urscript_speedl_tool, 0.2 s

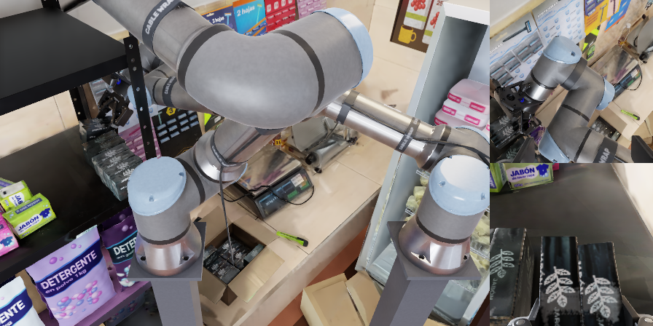R -438 704 1010, -56 69 -45, -64 -2 77, 71. L -241 341 958, 1 88 48, 100 -2 2, 87. Camera 1423, 0 64 76, 100 0 0

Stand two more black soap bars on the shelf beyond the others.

speedl(in_tool([0.011, -0.002, 0.015, 0.00, 0.00, 0.00]), a=5) # right
rq_move(168) # right
speedl(in_tool([0.000, 0.000, 0.000, 0.00, 0.00, 0.00]), a=5) # left
rq_move(1) # left
